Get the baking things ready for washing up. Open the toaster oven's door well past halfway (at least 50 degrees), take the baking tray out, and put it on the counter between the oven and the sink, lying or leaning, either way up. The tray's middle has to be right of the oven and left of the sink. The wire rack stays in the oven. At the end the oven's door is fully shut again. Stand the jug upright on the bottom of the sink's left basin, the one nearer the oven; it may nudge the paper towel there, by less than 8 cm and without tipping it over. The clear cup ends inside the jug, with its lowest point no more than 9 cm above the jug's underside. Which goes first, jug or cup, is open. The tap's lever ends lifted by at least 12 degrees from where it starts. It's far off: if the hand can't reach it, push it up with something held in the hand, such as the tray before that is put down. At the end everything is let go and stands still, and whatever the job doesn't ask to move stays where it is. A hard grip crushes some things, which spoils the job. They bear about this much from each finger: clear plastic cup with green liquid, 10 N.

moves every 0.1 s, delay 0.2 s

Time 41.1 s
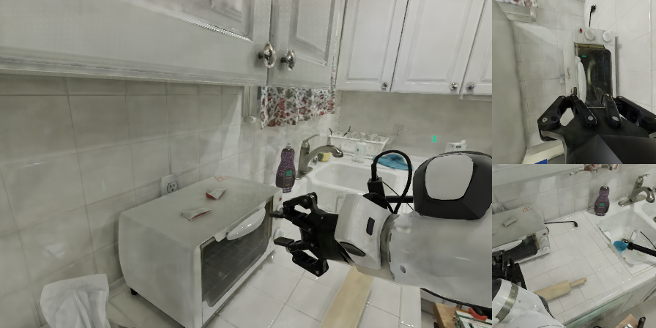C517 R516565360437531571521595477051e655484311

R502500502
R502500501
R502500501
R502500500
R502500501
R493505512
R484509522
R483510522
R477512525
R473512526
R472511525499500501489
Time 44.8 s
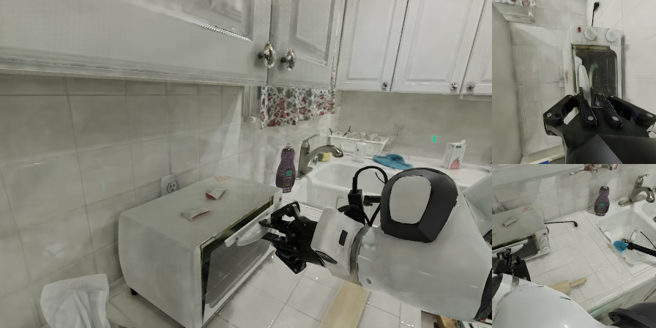C517 R512572369436525573516597481025e645483319

R535525477
R531525479
R528525482500499498490
R526526483
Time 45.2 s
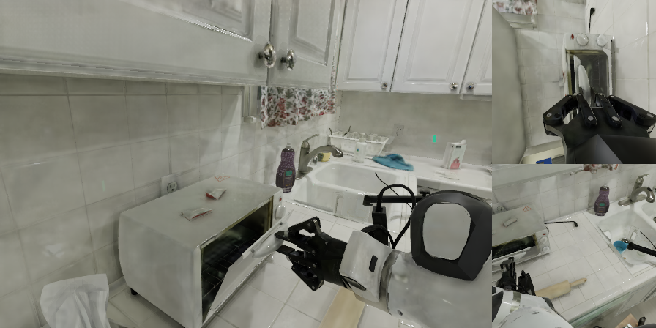C517 R519576364436522573513598483027e649484314

R523524485
R522523486499499497490
R521523486499499497490
R521523486499499496490
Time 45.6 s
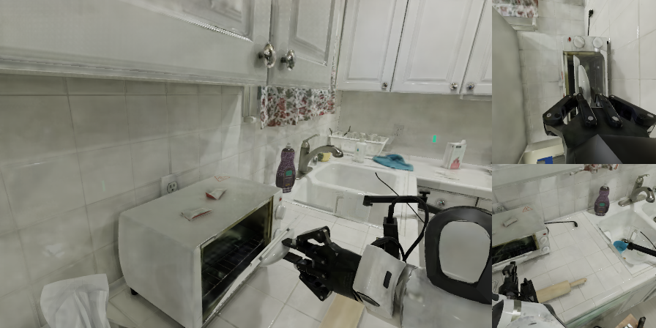C517 R523579362435519574512598485027e650484313

R521524487499499496490
R520524487498499496490
R520524487498499497490
R518522488498500496490
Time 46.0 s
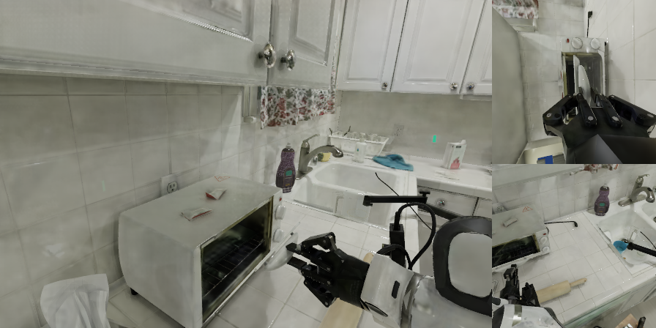C517 R525581360435518574511598486027e650484313

R516520490498500496490
R514518491498500496490
R512516492498500496490
R512516492498500496490
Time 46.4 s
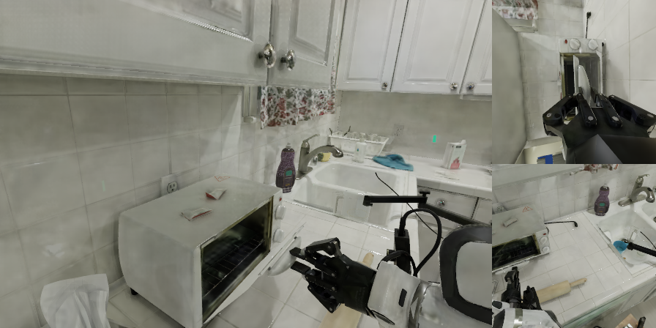C517 R526582359435518573511598486027e650484313

R512516492498500496490
R511515493498500496490
R508511495498500497490
R503506498
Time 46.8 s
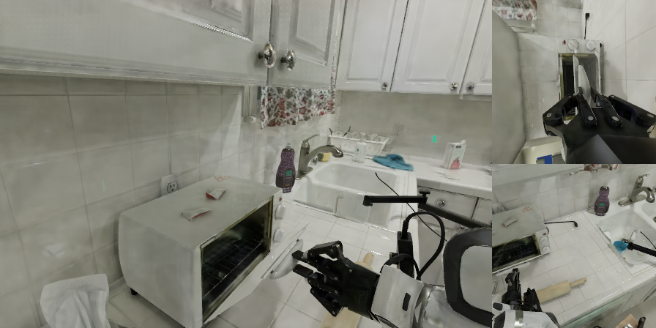C517 R528584358435519574512598485027e650484312

hold
R496498503499500500475
R495496504500500500476
R495492505500500500480e497499504
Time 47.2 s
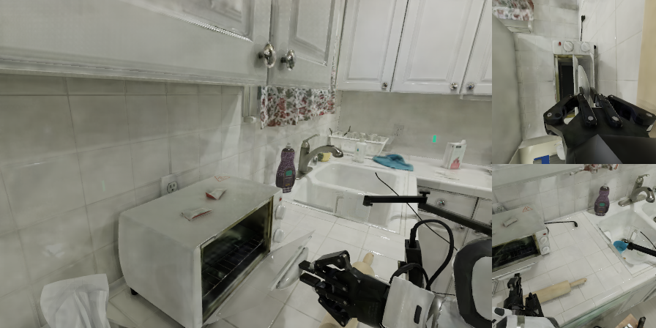C517 R531587356435521573514598484022e651484312

R493490508499501501489
R493490510e495499505
R493490510e495500503
R493490510e495500502
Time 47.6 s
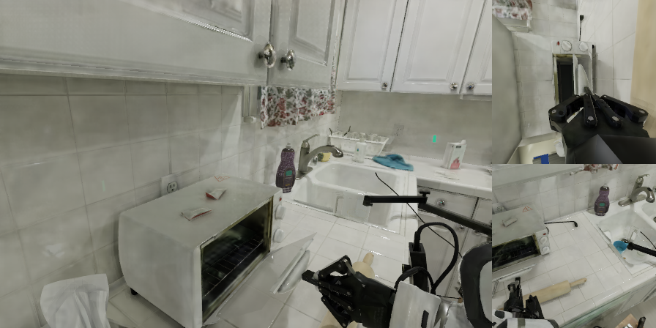C517 R532588354435522572515598484000e652484312

R493490510e495500501
R493490510e495500501
R499488503
R506486495
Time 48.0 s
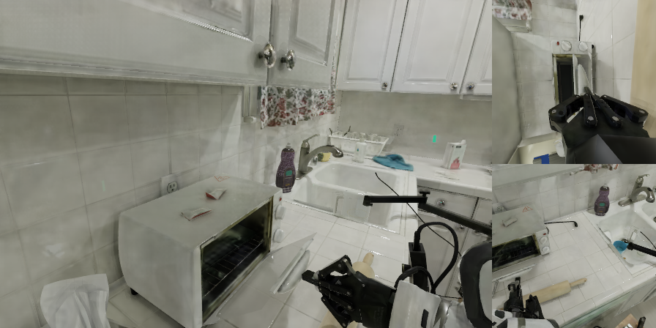C517 R532588354435522572515597483000e652484313

R512484488
R517481482
R518475484498501503514
R518471487494503506500
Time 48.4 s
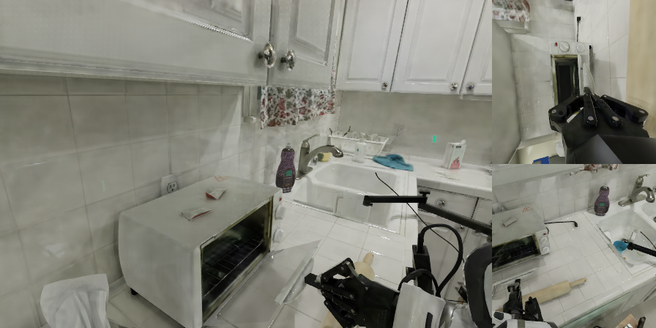C517 R534589352436525573515597481000e654484312

R514467496489506508507
R510465503486507510500
R507466507484508511500
R506468508483508511506
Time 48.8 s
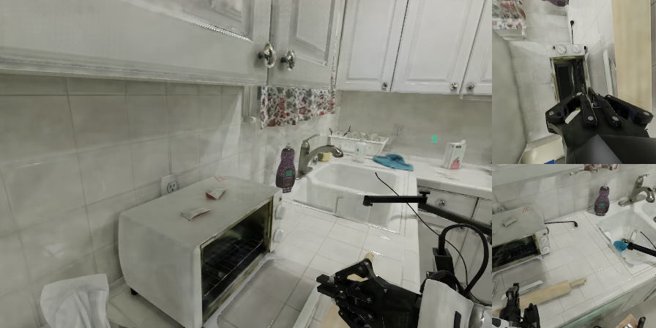C517 R538586347438530573511595470012e663485308

R506470508482509511511
R506471507482508510509
R505471507482508510509
R505471507482508510505
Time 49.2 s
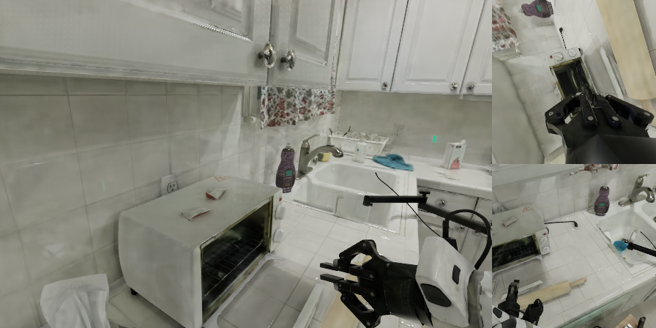C517 R539580349442539571498587451019e672486307

R504476506489506508505
R504482504495503505500
R503487503
R503491503
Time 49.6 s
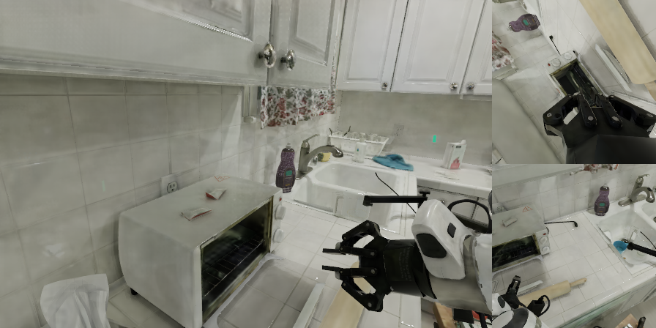C517 R540575350444547568486576437026e677488308

R503492504
R503492505
R503492504
R503494503
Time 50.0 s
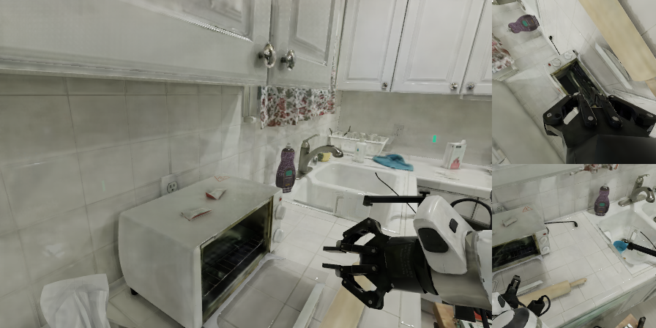C517 R540574350444547568485575436026e679488308

R502496502
R502499501
hold
hold
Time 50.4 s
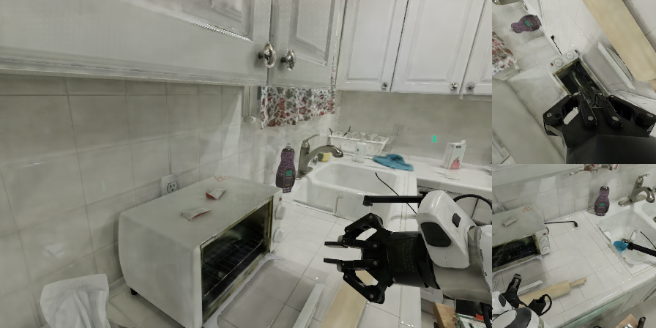C517 R540572350443545569484576437026e680489307

hold
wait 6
R491503504493503502506
R484505508487505505506
R477506513481508508510
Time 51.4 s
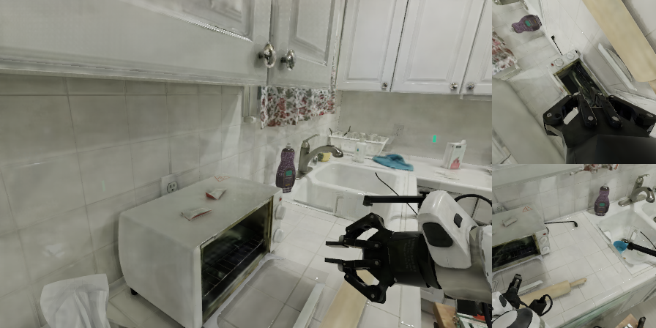C517 R541572351443546569484576437026e680489307

R471507516478510510505
R469508517477511510509
R467509517477511510505
R467510516476511510510
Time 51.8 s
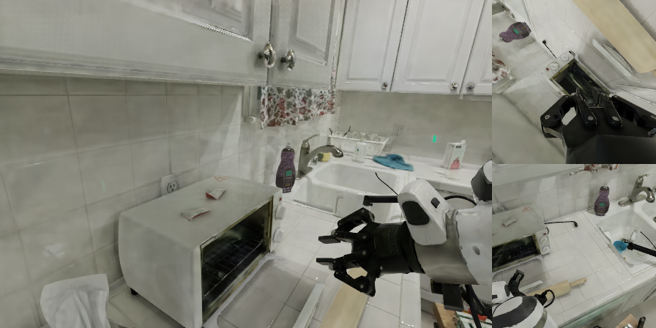C517 R537573353444553564476563426038e676487309

R467510516476511510506
R468511516476511510509
R468511517477511510505
R475509512483509508505
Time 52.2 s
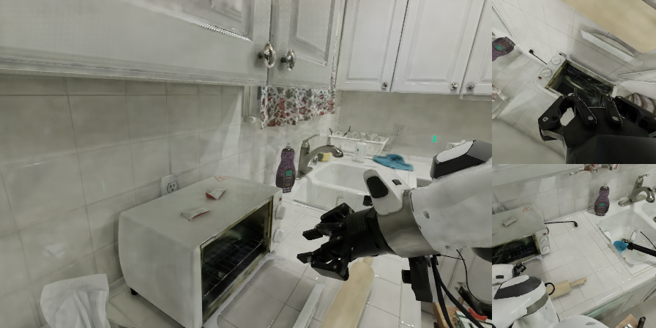C517 R529575358444562555464542417048e667484314

R477509511484509507506
R478509509485508507505
R479508509485508506500
R484507508489506505500
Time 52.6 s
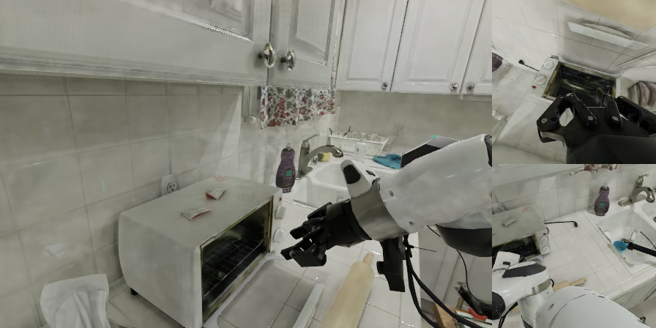C517 R523577361443567548455524414056e660483319

R485506507491506504505
R487506506491505504505
R487506506491506504500
R487506507491506504500
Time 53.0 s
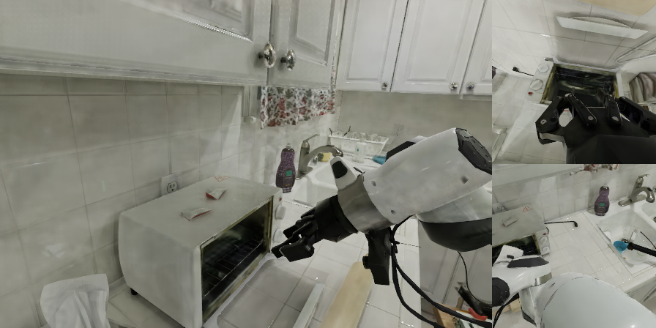C517 R519577363442569543451513414062e656482322

R487507507491506504500
R488507506491505503500
R490506505493504502500
R493506503496503501500
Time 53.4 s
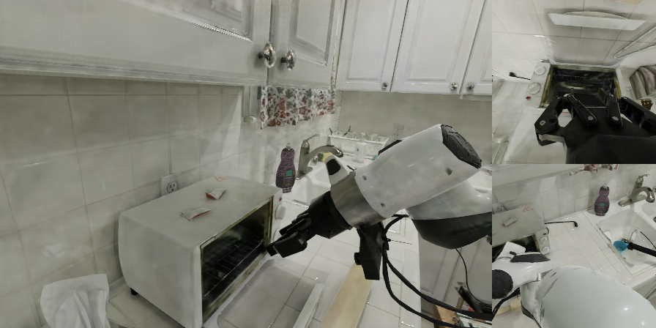C517 R517578365441570540448505415064e653482324

R495505502
R496504501
R496504501
R496504501
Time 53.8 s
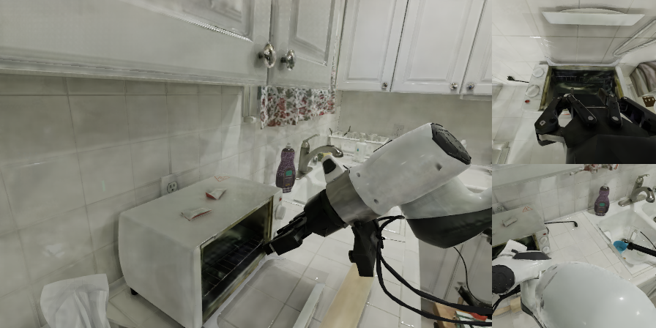C517 R516578365441571539446501416064e652482325

R497503501
R498502501
hold
hold
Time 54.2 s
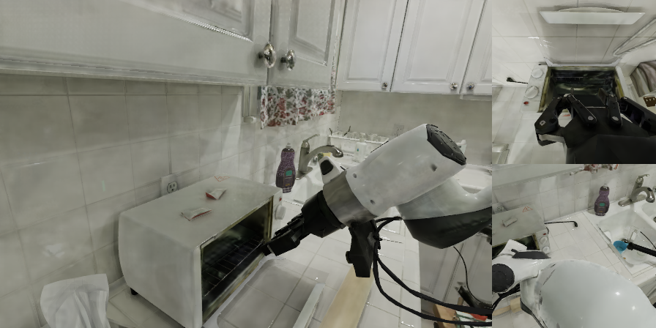C517 R515579366441572538445500416064e650482325

hold
hold
R502499501
R502499501
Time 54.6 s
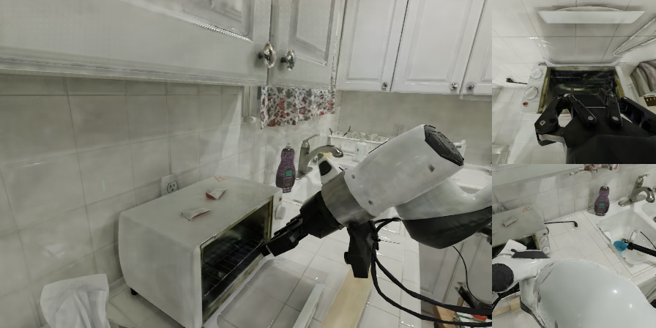C517 R514580365441572538445499416064e650482326

hold
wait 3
R487505499502497503506
R473510498505493506506
R471512498503493506505
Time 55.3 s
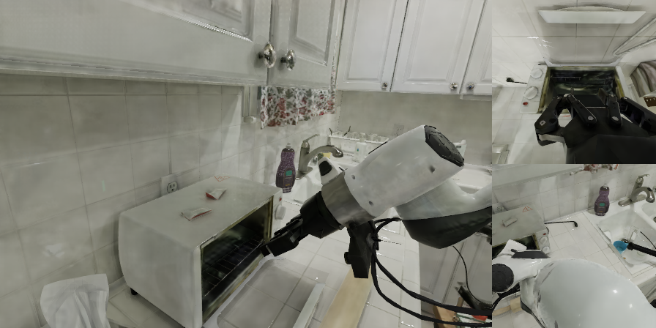C517 R514579366441571539445500416064e649482326

R460518496502491506506
R453522494501489507506
R457520493500490506506
R454523493500490506506
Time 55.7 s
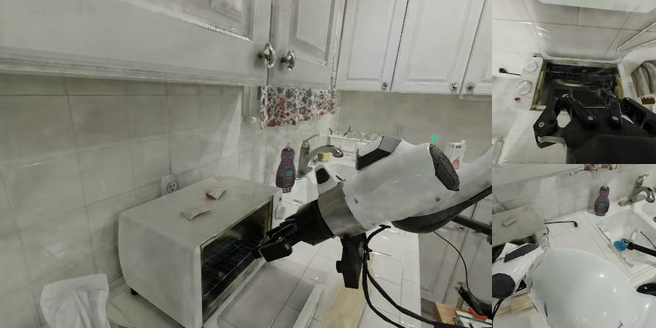C517 R509581366434564541450504413073e643483329

R451524493501489506506
R459521493501491505505
R456522494502491506500
R454524495502490506500
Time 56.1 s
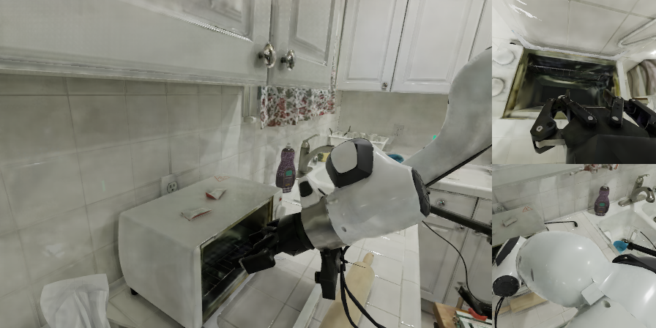C517 R497585365426557536459505409082e632486335

R464521495501492504500
R464522500500493503506
R464522505500494502506
R473519504500496501505
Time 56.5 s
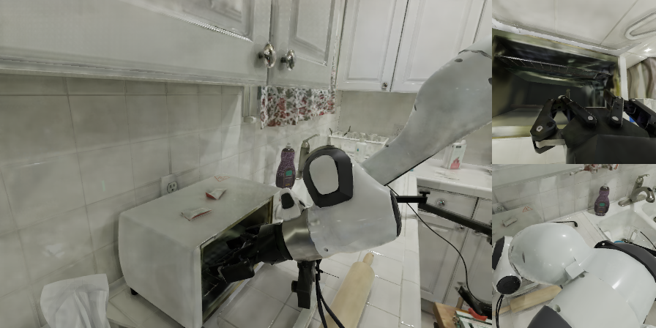C517 R486588365419550532467506406083e623490341

R473520506499496501500
R475520506499497500500
R476519506499497500500
R483518504498497499500
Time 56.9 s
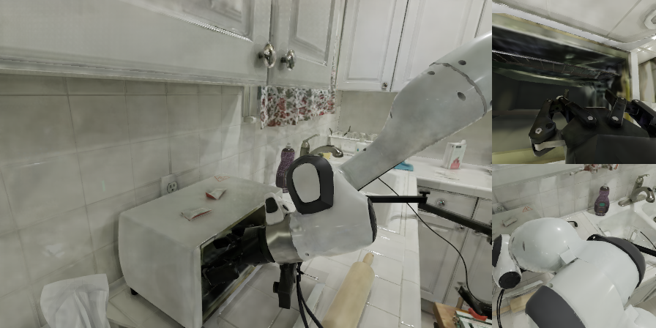C517 R478591367416546529470507405088e617494346

R485519503499497499500
R488519502499498499500
R489519501
R490519500e490514519
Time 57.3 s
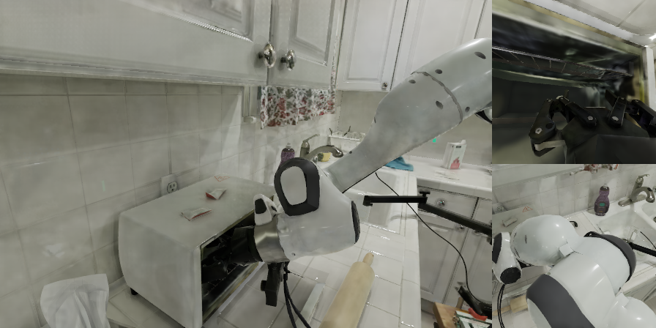C517 R472592370415545528472506404088e613498350

R492518499499498498500e492513519
R495520500499498498500
R497522501500498497500
R498523500501498497500
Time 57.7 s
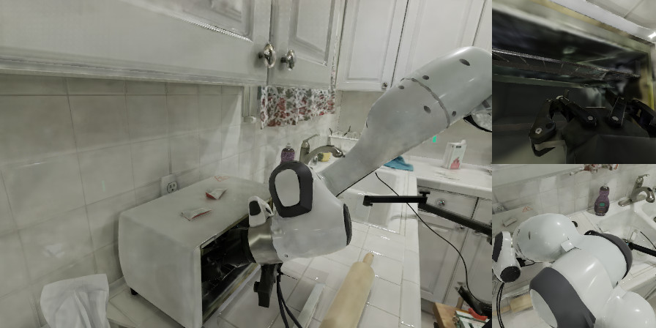C517 R469593370414543527472505404088e611500353

R498520497501498497500
R499517496501498497500
R500515495501498496500
R501514496501498496500
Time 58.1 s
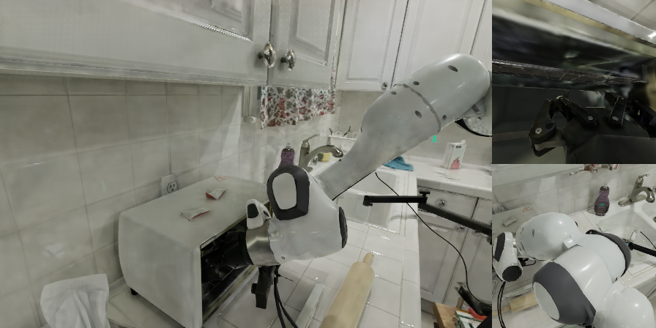C517 R468596372414543527472504404088e610502356

R502514496501498496500
R502513496500498497500
R501510496
R501505497
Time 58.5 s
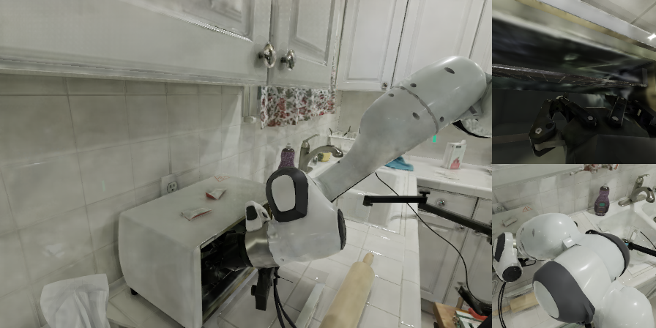C517 R468597371414544527473505404088e610502356

R502504498
R502505498
R502505498
R502504499
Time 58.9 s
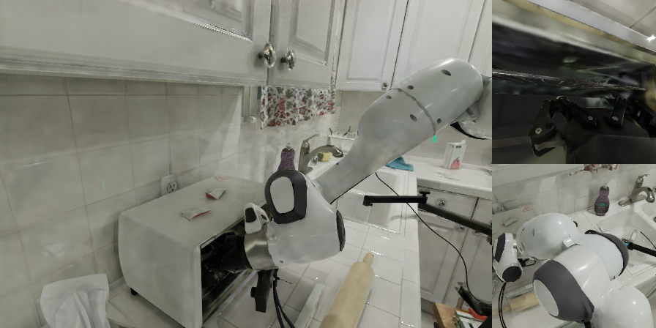C517 R468598371414544526473505404088e609503356

R503504499
R503504499
R503504499
R503504499
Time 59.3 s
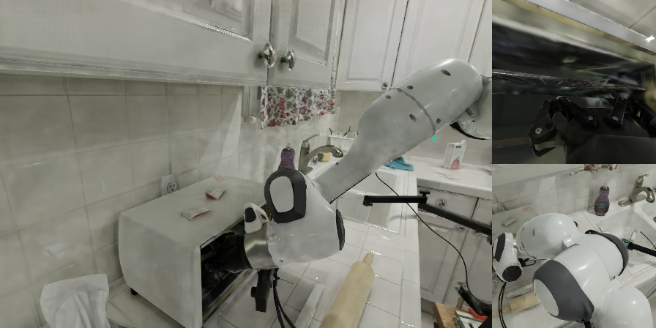C517 R468598371414545526474505404088e609503357

R502504499
R502504499
R502501499
R502498500
R502499501
R502500502
R505500506501501499500
R508500510501502500500
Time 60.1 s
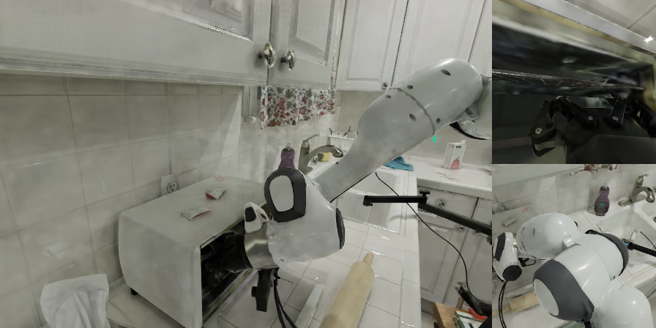C517 R468598370415546525474505403088e609503357

R512500515501503500500e510496507
R515500519501504500500e512495508
R516500521501505500500
R515499521502505500500
R514499518502505500500
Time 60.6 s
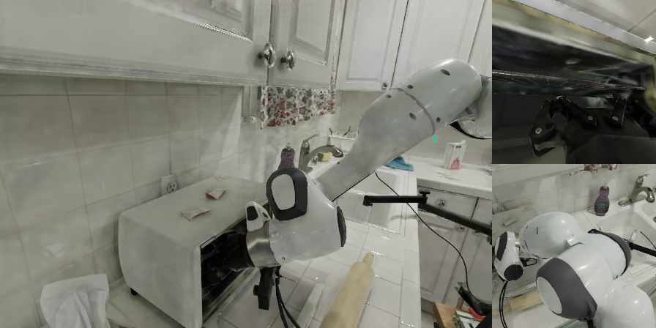C517 R469598372415546525474504404088e610503358

R512497516502505501500
R507489515502505502500
R505484515502505503500e511493501
R506484515502505503500e512493502
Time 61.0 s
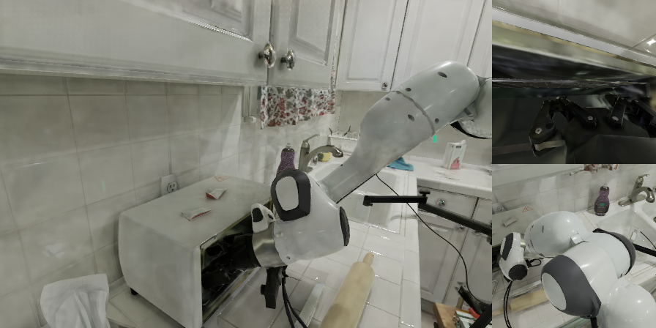C517 R473602375417549527472505404088e612503360

R505485514502505504500
R502485512503505504500
R500485509503504504500
R499486508503504504500
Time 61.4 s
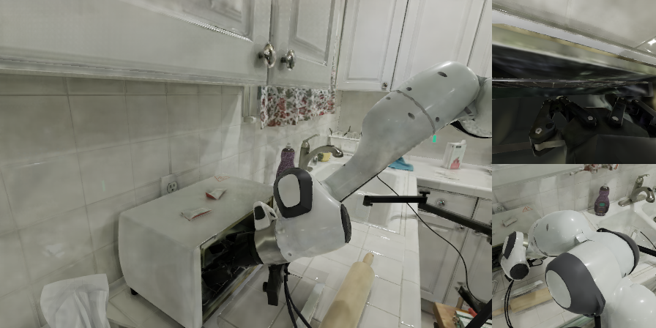C517 R475602377418549527471504404088e613502361

R499485508503504504500
R499486507502504504500
R500487505502502503500
R501490503
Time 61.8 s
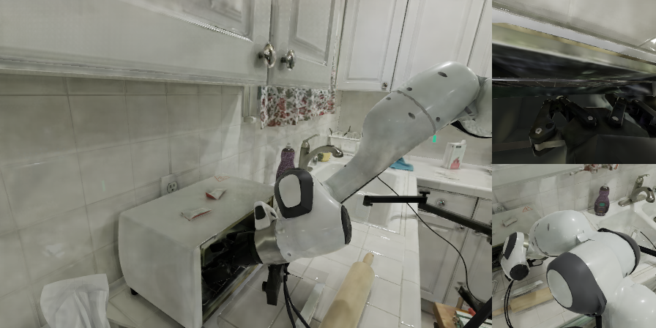C517 R475601378417548529469505405088e614502362

R502492502
R502495501
R501498500
hold
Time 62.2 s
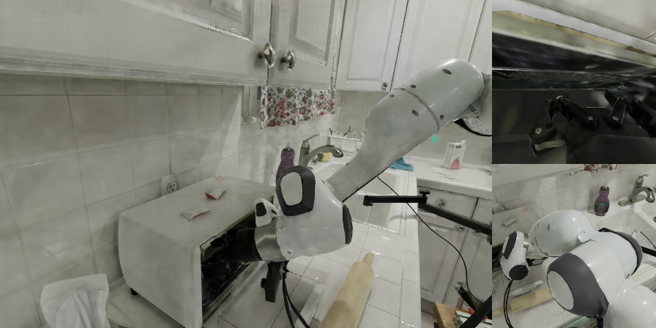C517 R475598379417546531468506406088e614501361

R500502499
R499502499
hold
hold
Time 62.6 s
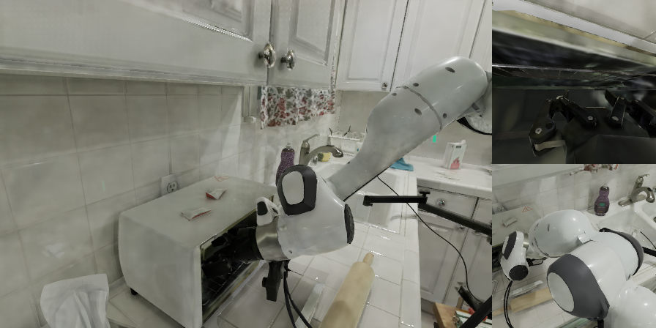C517 R475598379417546532468506406088e615501360

hold
hold
hold
hold
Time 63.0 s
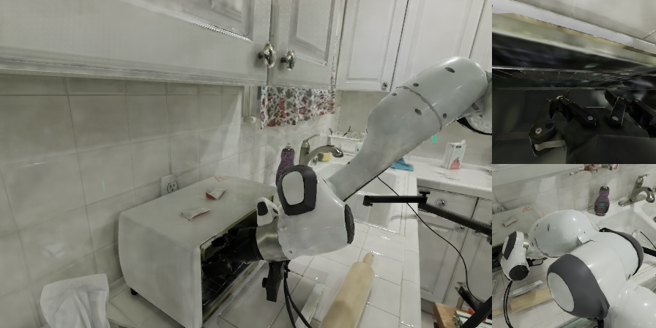C517 R475598379417546532467505406088e615501360

R497501490502500497500
R495502482504501494500
R495502480504501494500
R493502481505500492500
